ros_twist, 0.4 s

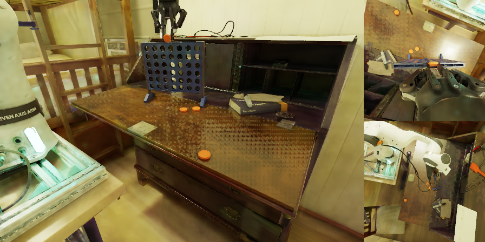R 494 -134 264, -14 -4 -99, -32 95 0, 30. Camera -79 -630 269, 72 54 -43, 60 -80 -1

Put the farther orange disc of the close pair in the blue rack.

twist: {linear: {x: 0.005, y: 0.002, z: 0.003}, angular: {x: -0.11, y: 0.35, z: -0.01}}
gripper: {position: 0.000}
